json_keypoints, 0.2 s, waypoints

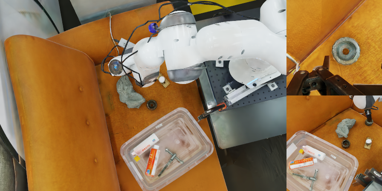R 439 -246 80, -30 -33 -90, -76 66 1, 80. Camera 516 240 1499, -5 -20 -98, -97 24 0
{"arm": {"points": [474.5, -206.8, 187.4, 476.4, -279.1, 79.3, 400.8, -213.4, 80.4]}}

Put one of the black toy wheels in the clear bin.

{"arm": {"points": [464.4, -227.3, 136.7, 470.5, -298.3, 27.9, 393.5, -234.1, 27.9]}}
